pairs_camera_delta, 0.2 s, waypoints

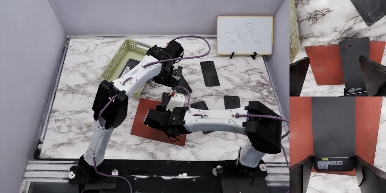R 100 110 925, 7 -19 98, 98 18 -4, 76. L 79 -54 971, 12 17 98, 96 23 -16, 92. Camera 940, -2 -49 -87

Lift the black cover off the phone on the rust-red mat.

R: position x=-10 y=+13 z=+2 rotation rx=+3.3 ry=+5.1 rz=-1.6 grip=-14 | L: position x=+11 y=+18 z=+8 rotation rx=+2.2 ry=+0.2 rz=-1.2 grip=+1
